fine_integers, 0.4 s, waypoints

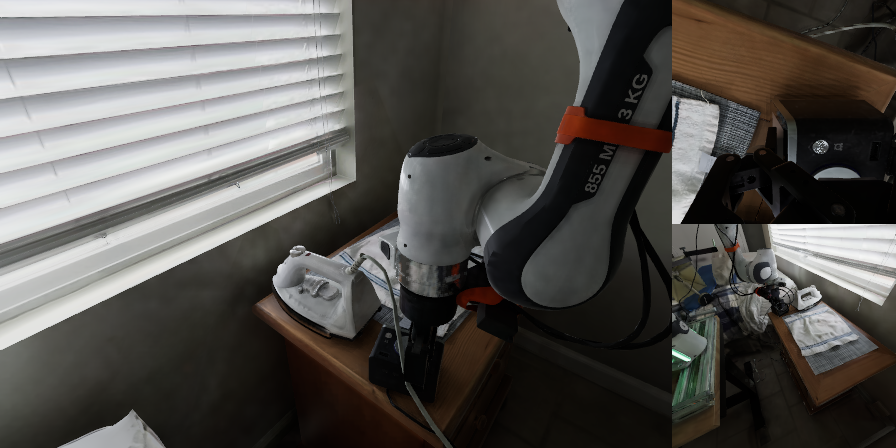R 467 207 34, 0 0 -100, -29 96 0, 78. Camera 317 550 482, 58 -65 -48, -76 -65 -5
46724,20673,3435,-4676,31044,55,7755

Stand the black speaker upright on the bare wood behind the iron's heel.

46738,20676,3435,-4673,31041,56,8700
